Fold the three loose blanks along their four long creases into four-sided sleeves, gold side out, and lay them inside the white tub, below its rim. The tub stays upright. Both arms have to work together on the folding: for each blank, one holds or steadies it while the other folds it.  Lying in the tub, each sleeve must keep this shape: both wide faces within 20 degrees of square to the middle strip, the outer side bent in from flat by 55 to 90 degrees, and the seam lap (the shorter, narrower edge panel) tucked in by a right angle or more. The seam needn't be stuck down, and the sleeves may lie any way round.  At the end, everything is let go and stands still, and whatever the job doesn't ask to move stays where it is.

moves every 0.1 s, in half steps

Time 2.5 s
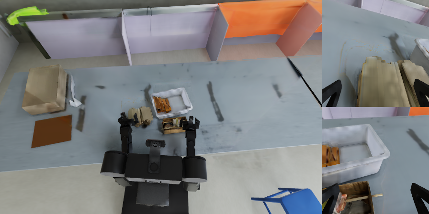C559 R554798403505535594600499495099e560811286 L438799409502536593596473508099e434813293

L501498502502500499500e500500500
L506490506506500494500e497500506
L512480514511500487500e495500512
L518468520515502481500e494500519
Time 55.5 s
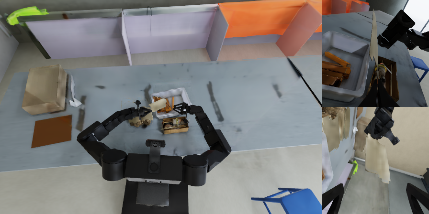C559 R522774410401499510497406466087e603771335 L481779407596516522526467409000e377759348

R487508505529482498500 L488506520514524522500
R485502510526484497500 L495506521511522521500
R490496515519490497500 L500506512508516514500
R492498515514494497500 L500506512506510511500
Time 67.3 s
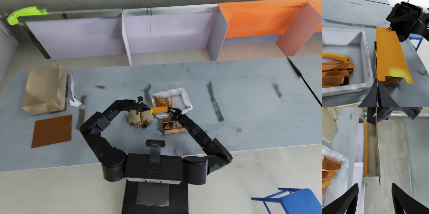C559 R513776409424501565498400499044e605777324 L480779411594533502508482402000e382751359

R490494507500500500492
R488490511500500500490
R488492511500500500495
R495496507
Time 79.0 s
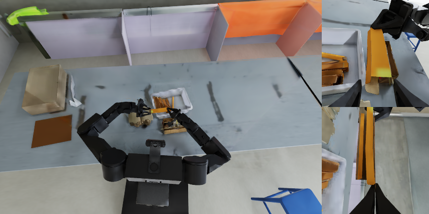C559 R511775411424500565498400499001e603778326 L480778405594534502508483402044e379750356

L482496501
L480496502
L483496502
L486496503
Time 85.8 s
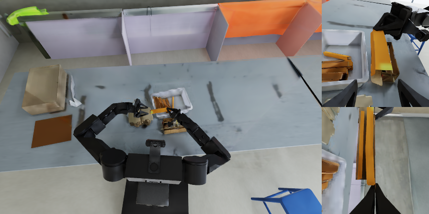C559 R510774410424500565498400499001e603778326 L475776405594533507512486402055e375749352

L491510496
L491510496
L493510495
L496506497
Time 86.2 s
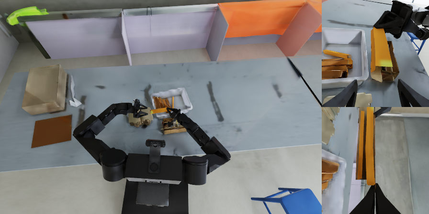C559 R510774410424500565498400499001e603778326 L474777404594533507513485402055e375749351

hold
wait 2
L503498489500496500506
L506496481499492503506
L513498477
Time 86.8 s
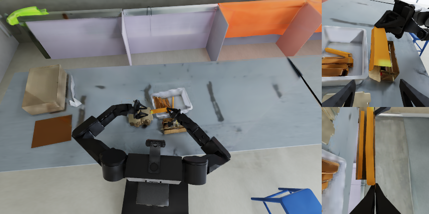C559 R510774410424500565498400499001e603778326 L475777403593534510516484403060e373749350

L518496488
L523498501
L527498504
L533496502
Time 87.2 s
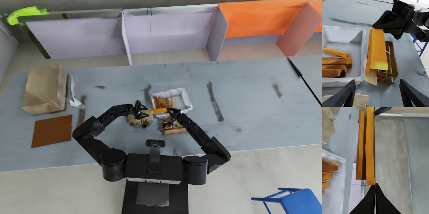C559 R510774410424501565498400499001e603778326 L477777403593534511517484403061e374750350

L531496503
L523496504
L522494502
L521494505
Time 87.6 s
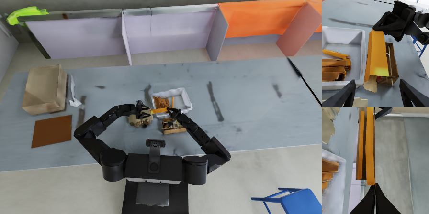C559 R510774410424501565498400499001e603778326 L479777403593534511517484403061e375751351

L523494504
L525492504
L524492507
L524490507
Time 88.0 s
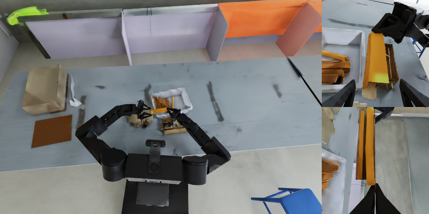C559 R510774410424501565498400499001e603778326 L482777403594534510517483403061e377752352

L517490507
L513490507
L510492506
L510492506
L510492506
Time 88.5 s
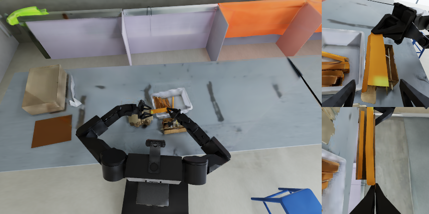C559 R510774410424501565498400499001e603778326 L483776403594534510516483403061e377752353

L510492506
L509494504
L504500503
hold
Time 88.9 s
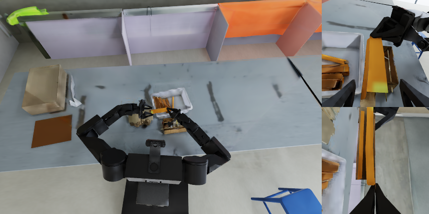C559 R510774410424501565498400499001e603778326 L484775403594533509515484402061e378752354

hold
hold
hold
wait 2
L500506500500500500486
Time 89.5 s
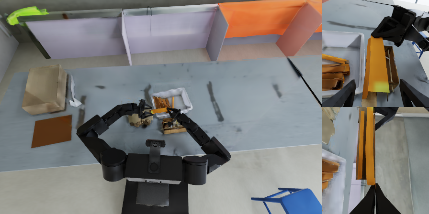C559 R510774410424501565498400499001e603778326 L484775404594534510516484402057e378752354

L501510502500500500486
L503514501498500501484
L501516497498500501493
L502514495498500501490
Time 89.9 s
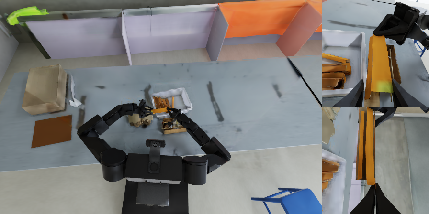C559 R510774410424501565498400499001e603778326 L484777405593534510516485402036e379752355

L499516494497500499494
L501514493497500499495
L499518494
L500518491
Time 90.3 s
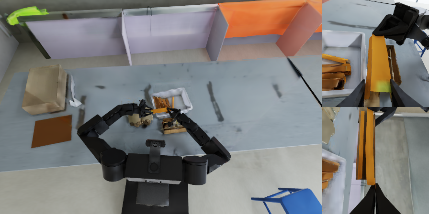C559 R510775410424501565498400499001e603778326 L484777404594534510516486402033e379752355

L500518491
L500518491
L500516491
L500516491
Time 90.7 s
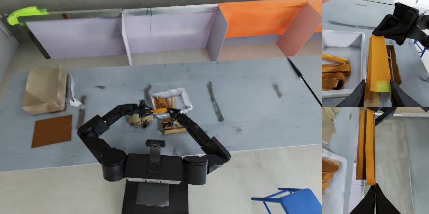C559 R510775410424501565498400499000e603778326 L484777404594533510516485402033e379752354

L501514493
L498508496
hold
hold
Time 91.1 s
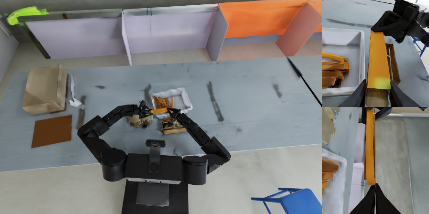C559 R510775411424501565498400499001e603778326 L484779403594534510516484403030e379753354

hold
L498498501500500500494
L496498500500500500494
L496498500
